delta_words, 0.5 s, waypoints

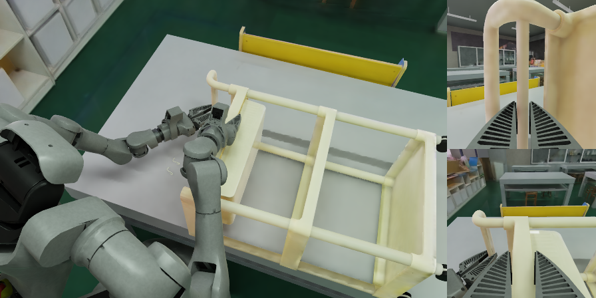R 23 902 745, 28 49 82, 94 1 -33, 39. L -39 1071 917, 85 3 53, 53 0 -85, 21. Camera 1243, 0 83 56, 100 0 0

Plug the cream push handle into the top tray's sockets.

R left 5 down 4 tipnear 1 ccw 1 close 39 L right 19 near 8 tipaway 0 close 21
